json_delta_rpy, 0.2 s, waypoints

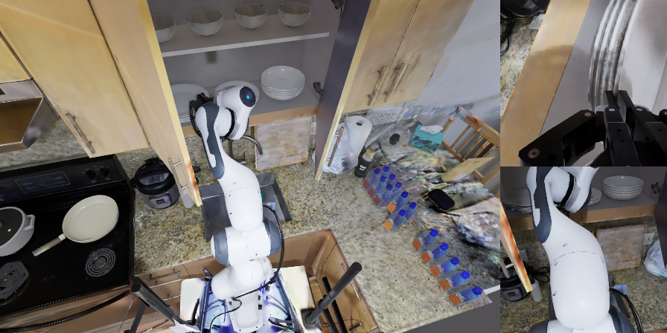R 594 93 865, 62 51 -60, 45 39 80, 7. Camera -342 21 1596, 63 -10 -77, -16 -99 0

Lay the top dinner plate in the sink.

{"arm": {"position": {"x": -9.9, "y": -9.3, "z": 17.2}, "rotation": {"roll": 4.5, "pitch": -5.2, "yaw": -0.2}, "grip": 0.00}}
